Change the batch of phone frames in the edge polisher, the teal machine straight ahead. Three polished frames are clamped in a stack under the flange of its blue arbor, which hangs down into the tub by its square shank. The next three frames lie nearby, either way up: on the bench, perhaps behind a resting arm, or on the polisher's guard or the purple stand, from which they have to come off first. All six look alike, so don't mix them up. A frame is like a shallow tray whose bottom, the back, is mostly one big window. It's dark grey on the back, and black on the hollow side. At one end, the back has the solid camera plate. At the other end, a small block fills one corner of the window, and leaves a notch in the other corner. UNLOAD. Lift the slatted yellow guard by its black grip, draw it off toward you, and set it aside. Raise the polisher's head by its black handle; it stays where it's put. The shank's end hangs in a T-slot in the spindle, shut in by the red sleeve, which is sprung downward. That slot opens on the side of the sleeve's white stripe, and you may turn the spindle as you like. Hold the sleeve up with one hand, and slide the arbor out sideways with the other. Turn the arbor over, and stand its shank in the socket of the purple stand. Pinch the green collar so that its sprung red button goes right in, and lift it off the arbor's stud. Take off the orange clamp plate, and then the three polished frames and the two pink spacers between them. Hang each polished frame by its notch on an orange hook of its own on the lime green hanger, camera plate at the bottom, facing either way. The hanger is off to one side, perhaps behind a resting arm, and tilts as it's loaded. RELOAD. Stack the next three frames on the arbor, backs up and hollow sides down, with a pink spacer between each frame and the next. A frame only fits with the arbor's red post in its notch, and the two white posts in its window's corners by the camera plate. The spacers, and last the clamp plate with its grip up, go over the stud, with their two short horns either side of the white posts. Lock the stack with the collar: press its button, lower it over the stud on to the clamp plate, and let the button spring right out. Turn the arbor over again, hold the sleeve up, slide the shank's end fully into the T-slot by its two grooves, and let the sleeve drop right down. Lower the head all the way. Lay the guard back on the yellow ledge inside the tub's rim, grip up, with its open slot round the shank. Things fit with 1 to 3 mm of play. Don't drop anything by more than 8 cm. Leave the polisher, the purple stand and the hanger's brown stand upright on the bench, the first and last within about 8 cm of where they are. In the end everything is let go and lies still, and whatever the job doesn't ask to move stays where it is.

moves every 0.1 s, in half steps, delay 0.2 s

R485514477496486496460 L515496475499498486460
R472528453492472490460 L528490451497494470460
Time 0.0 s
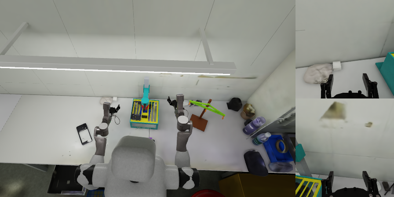C555 R554748427491527596600500509070e560773294 L436782430516528595599500483071e422776285

R486526463492480490461 L522496459497494478462
R486526463492482492480 L525494467493496480481e509500476
R472530451492472492492 L536492464487498473492e509500480
R484524463494480492500 L531490473491502480500
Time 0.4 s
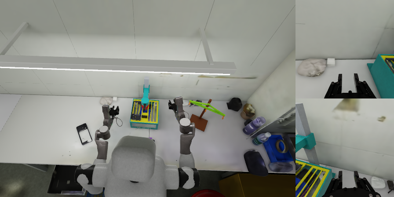C555 R549752420478532592597497524024e567773290 L441780423517527595598485486025e426776280

R486526463494480490500 L534490488485504487500
R472530449492472490500 L544492494475504485500
R482526461492480492500 L536480502483504489500e504502536
R482526461494480492500 L533480515482506495500e493500558
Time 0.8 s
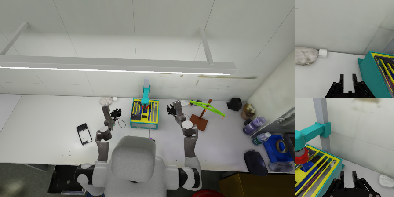C555 R543757411464538585591494542020e575770285 L448780418523536590595470488020e428776280

R472530451492472490500 L535490522474510503500
R480528461492478492500 L533480523484508501500
R478528461494478492500 L531482527482508503500
R468534451492472492500 L533492529474510507500e492480596
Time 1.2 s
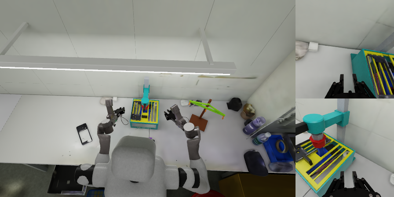C555 R538763402451545574581492558020e585766280 L456777421529550582593465489020e430776294

R476532459492478492500 L529482531482508505500e462478586
R476532461494480492500 L519488531485508513500
R468538453492474492500 L523494531479510517500
R474534459492478492500 L519490529483508517500e454454586
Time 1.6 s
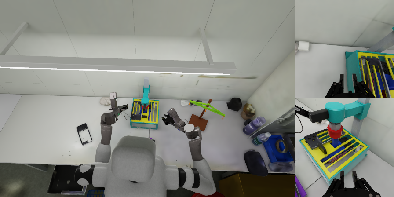C555 R532769394442551563570491571020e591762278 L462777425531564570594466489020e428771311

R476534461494478492500 L515488527485506519500
R468538453494472492500 L521494523481508519500
R474536461492476492500 L521490523485508515500e489446569
R476536463492478492500 L517490517487506521500e499450560
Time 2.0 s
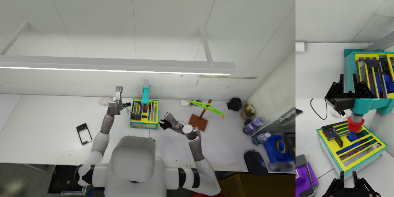C555 R525776384434557549554492584020e595759278 L468776429527577558596475487020e422762326

R470538459494474492500 L518494509487504525500
R472536463494478492500 L526490505489504521500
R472538465494478492500 L507492486497500528500e417378564
R468540463494474494500 L505492468503496530500
